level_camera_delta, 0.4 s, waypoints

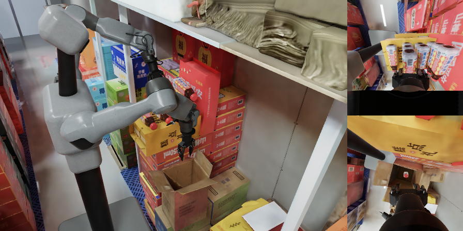R 64 951 1022, 0 100 0, 74 0 68, 62. L -78 674 1244, 24 93 -29, 86 -7 50, 57. Camera 1428, 0 55 83, 100 0 0

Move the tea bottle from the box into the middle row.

R500500500500500500499 L498510501500500501515
